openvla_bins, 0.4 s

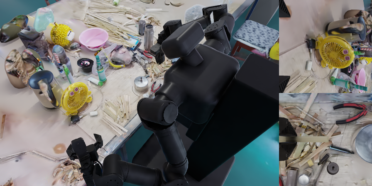R 147 -229 1421, -1 57 82, -78 -52 35, 12. L -280 229 956, -39 -26 88, 89 -35 29, 108. Camera 1133, 0 -58 -82

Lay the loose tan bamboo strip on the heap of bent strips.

135 139 169 127 128 127 0 128 128 128 128 128 128 255
